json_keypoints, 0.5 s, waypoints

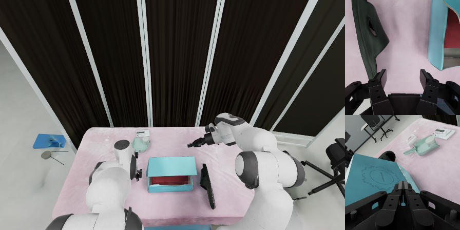R 562 -90 218, -5 88 -47, 79 -25 -56, 2. L 354 260 170, -3 0 -100, 3 -100 0, 56. Camera -106 48 1165, 70 -2 -71, 0 -100 2
{"right": {"points": [567.6, -195.7, 273.7, 553.1, -87.1, 223.6, 570.1, -92.6, 211.5]}, "left": {"points": [357.7, 260.4, 289.6, 355.0, 222.2, 169.6, 352.4, 298.4, 169.7]}}

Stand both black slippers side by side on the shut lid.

{"right": {"points": [563.9, -195.7, 278.2, 548.2, -86.5, 229.9, 564.2, -91.2, 218.3]}, "left": {"points": [344.4, 290.3, 301.8, 347.0, 251.5, 181.5, 342.5, 331.6, 182.2]}}
